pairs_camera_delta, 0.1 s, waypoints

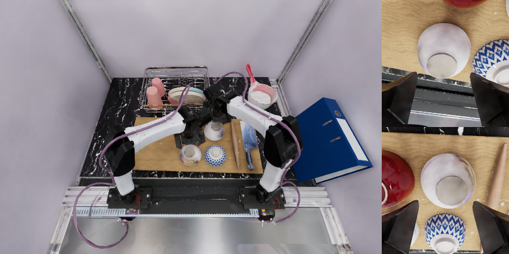R 125 -28 869, 1 11 99, 100 -3 -1, 79. L -6 82 803, -5 28 96, 98 -19 11, 78. Camera 854, -1 -51 -86

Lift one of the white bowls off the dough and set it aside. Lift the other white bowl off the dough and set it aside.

R: position x=+2 y=+0 z=+4 rotation rx=-0.3 ry=+0.2 rz=+0.6 grip=-1 | L: position x=+1 y=+5 z=+2 rotation rx=-0.3 ry=-0.4 rz=+0.5 grip=-1
